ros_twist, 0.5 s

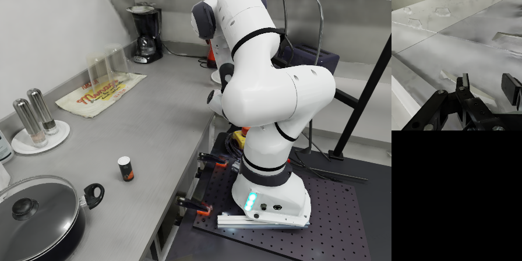R 495 8 -65, 26 -74 -62, 22 67 -71, 45. Camera -485 25 682, 74 25 -62, 32 -95 0

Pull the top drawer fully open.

twist: {linear: {x: 0.045, y: -0.020, z: -0.003}, angular: {x: -0.07, y: -0.21, z: 0.16}}
gripper: {position: 0.046}
